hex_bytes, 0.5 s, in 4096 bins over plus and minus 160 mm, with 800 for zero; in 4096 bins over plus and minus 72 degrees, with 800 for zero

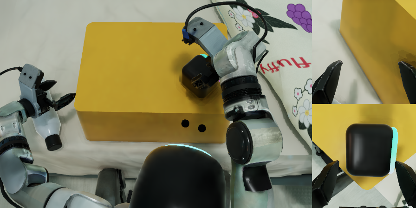R 97 616 354, -28 93 24, 71 3 70, 77. L -286 749 388, 59 43 68, 80 -18 -57, 77. Camera 1351, -3 91 41, 100 3 0

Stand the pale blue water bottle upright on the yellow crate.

85480E6C280085E80500080080080080080080000D
